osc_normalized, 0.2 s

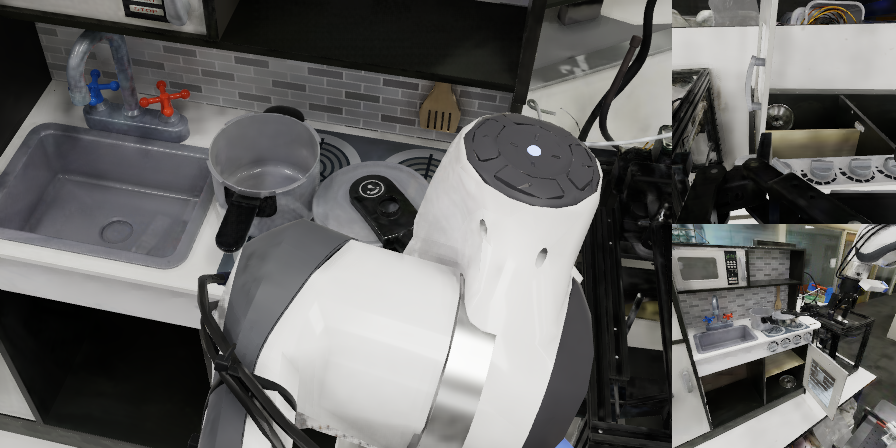R 417 -51 121, 10 14 -98, 9 98 15, 88. Camera 63 -29 776, 64 6 -76, 8 -100 0

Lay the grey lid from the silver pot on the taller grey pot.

[0.161, -0.002, 0.061, -0.034, -0.079, 0.020, -0.99]
